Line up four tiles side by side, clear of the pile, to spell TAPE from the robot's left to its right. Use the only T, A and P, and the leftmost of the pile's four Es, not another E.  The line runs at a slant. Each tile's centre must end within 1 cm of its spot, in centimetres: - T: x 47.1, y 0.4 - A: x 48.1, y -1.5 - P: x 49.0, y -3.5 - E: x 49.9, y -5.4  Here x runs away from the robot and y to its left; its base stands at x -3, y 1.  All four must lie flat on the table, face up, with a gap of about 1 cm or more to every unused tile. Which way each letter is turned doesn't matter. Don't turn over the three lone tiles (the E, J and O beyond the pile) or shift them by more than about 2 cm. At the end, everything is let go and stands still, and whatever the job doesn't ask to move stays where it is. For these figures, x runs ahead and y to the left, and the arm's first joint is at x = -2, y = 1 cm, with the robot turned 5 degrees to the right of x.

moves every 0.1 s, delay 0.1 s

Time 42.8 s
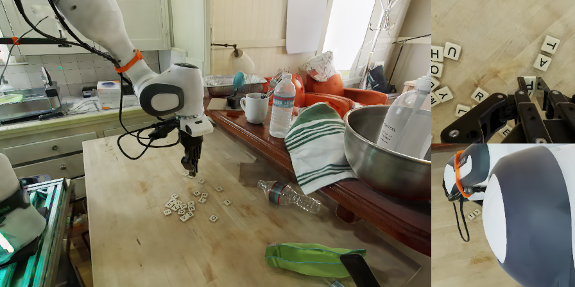C527 R483610406502600502527498596017e402467368

R505514508498518503490
R505514507498516502490
R504514506498519502490
R504514505498523502490
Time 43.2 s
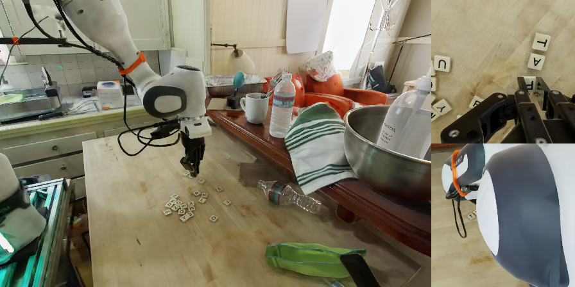C527 R483613408501600501541498591017e404468370

R504512504499519502490
R504510503499512501490
R504509502499507501490
R503508502498505501490
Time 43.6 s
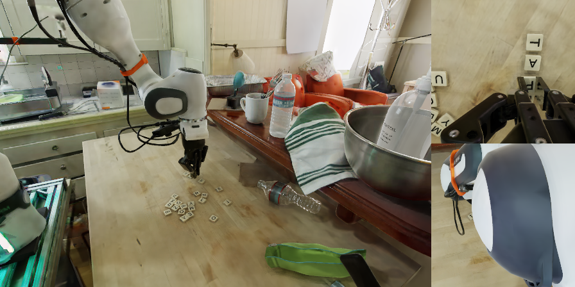C527 R483614408501600501553498585017e405469371

R503507503499504501490
R503507503499504501490
R503507502
R502505501
